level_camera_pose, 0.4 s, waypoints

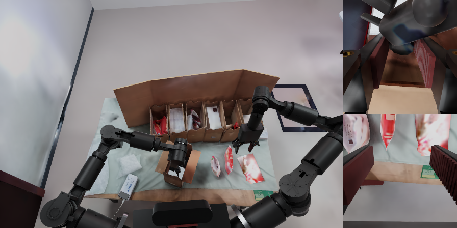R 353 1031 438, 5 99 -10, 100 -4 6, 63. L -22 1186 411, -12 99 5, -28 1 -96, 29. Camera 1300, -2 84 55, 100 3 0
R588758360505599490600496506063 L495797353488599505472501404029

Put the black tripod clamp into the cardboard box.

R588758360505599490600496506064 L494801352489599507473503404017
